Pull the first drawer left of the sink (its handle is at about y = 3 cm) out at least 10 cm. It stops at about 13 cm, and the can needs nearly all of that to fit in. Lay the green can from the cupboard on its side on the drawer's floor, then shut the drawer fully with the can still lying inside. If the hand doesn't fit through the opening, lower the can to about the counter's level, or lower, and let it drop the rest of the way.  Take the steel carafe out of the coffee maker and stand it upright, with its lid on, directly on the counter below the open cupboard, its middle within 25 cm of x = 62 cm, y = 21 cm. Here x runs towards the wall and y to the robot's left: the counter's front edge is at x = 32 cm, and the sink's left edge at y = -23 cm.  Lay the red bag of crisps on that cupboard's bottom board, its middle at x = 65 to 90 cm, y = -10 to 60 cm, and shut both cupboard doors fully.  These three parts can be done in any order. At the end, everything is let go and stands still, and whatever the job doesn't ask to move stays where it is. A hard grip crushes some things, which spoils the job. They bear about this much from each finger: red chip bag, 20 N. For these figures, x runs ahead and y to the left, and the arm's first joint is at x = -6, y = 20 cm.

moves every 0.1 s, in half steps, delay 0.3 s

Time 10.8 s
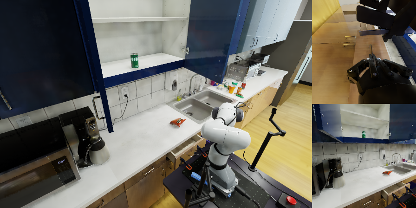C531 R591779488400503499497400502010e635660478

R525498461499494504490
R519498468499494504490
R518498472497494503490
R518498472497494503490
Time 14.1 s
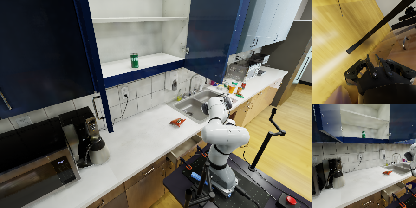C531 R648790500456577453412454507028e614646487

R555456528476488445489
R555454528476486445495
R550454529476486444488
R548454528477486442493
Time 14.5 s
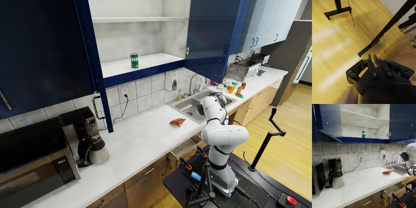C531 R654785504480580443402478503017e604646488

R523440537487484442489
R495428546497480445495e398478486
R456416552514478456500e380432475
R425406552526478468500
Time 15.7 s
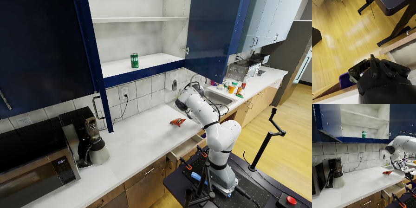C531 R635753528538587468408532478000e558621473

R378400549547484503500
R379400554545482502500
R390416550539484501500
R403432550532486498500
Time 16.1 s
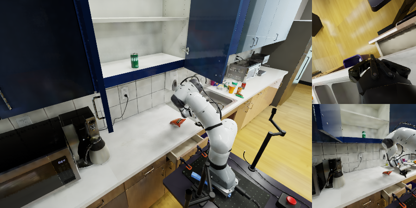C531 R619741534541591491410538477000e550607460

R418446550528488497500
R442458546521492498500
R450466546518492497500
R456470546515494498500
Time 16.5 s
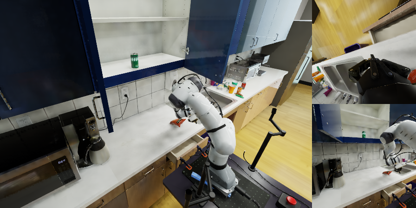C531 R599729540540590516413543475000e544599446

R460472547513494497500
R462476546511496497500
R467478543509496496500
R474480542510496494500
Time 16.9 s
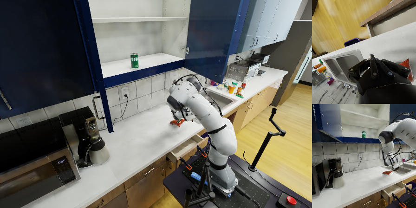C531 R591726543539588526415545474000e541598441

R477480544510498494500
R479482544510498494500
R479482544510498494500
R479482544508498494500
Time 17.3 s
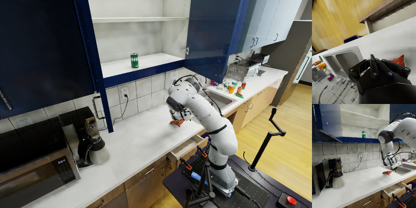C531 R586724544538587529415546473000e540598438

R484484543508498494500
R489486540505500495500
R491486539505500495500
R493486540505502495500
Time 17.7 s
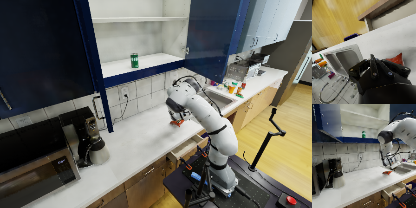C531 R584724545539586532416547473000e539599437

R493486540505502497500
R493486540505500497500e497510512
R493490533
R495496524
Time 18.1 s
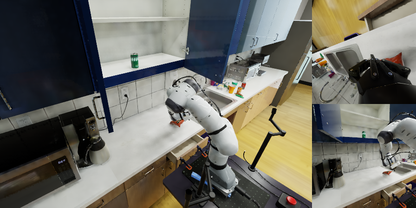C531 R584723546539586533417548473000e538599437

R501500513
R503502503
R503504497
R499504496
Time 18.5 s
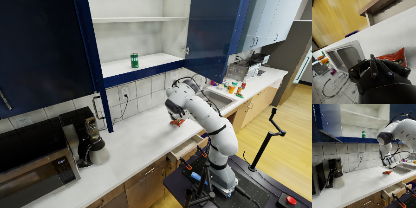C531 R582721550540584536417550474000e538600437

R497502495
R495502495
R495502496
R495502496
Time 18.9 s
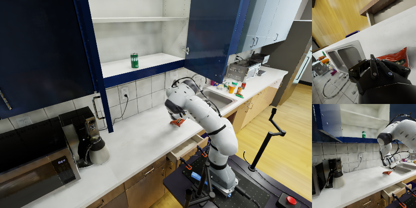C531 R583722551541584535417550474000e538601438

R495502496
R495500496
R497500497
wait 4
R496528499
R494560500
R495586503
R501572511
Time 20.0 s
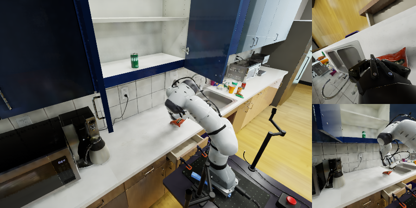C531 R583722551540585534417550474000e538601439

R494560536505502495500
R480550557507502496500
R475536582507502496500
R478528595505502495500
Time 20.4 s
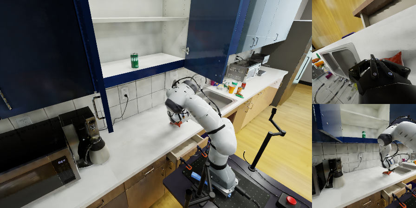C531 R580731549538587532416547472000e538604442

R478524600504502495500
R474522601502502494500
R462522591502502494500
R450524584500500494500
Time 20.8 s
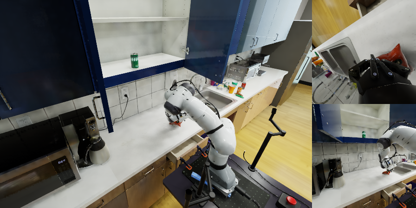C531 R575734557538586534416547473000e537609446

R437524570500500492500
R429522561500500492500
R459484549500500492500e493534510
R493446540501500490500
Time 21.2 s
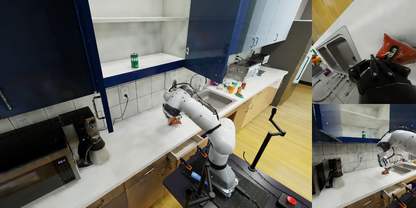C531 R567734571537586534415546474000e537616451

R498444501493504496500
R484456462487510503500
R461472433481512509500
R462488435484508506500
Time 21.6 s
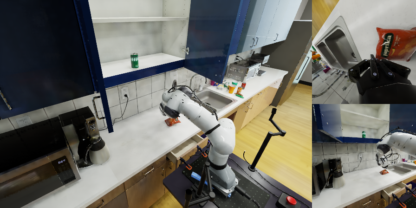C531 R560729579538586535416548474000e536618452

R465500432484508506500
R475512435486508504500
R480518436486508504500
R481520441488508505500
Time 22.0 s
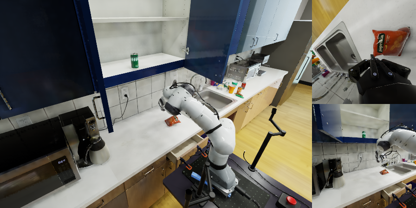C531 R555722574535590527413542475000e538612450

R480520445488506505500
R480520451490506506500
R484520454490506506500
R485522456493506504500
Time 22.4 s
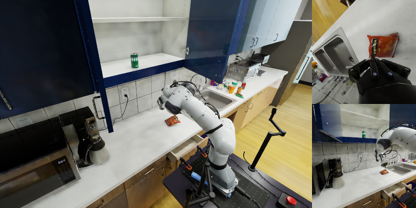C531 R552721568534592521411539476000e538610448

R485522458493506504500
R483522458493506504500e502488492
R485522463493504504500e502490494
R490520468493502502500
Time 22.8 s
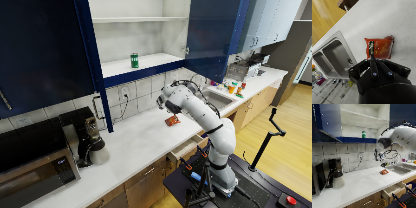C531 R550721565533593518410536477000e539608448

R497518472
R500518477
R502520478
R502520478
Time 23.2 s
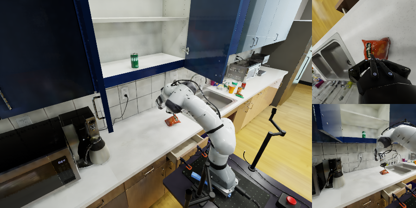C531 R548722563531594516409534477000e539607447

R503518482
R503510488
R501504496
hold
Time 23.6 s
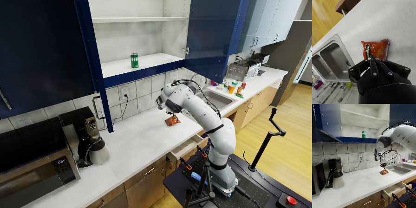C531 R548723561531594514409534477000e539607447

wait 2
R478508519502504501500
R456520538502508501500
R457520536502506501500
R480536536
